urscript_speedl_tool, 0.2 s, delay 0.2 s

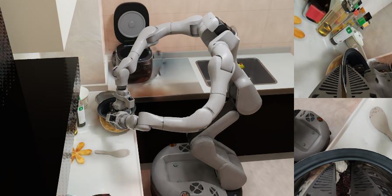R -144 1236 1518, 1 98 -17, -75 -11 -65, 42. L -211 1146 1458, -49 49 72, 19 -74 64, 10. Camera 1281, 0 56 83, 100 0 0

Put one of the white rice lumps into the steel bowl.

speedl(in_tool([0.000, 0.003, 0.001, 0.00, 0.00, 0.00]), a=5) # right
rq_move(165) # right
speedl(in_tool([0.000, 0.000, 0.000, 0.00, 0.00, 0.00]), a=5) # left
rq_move(245) # left
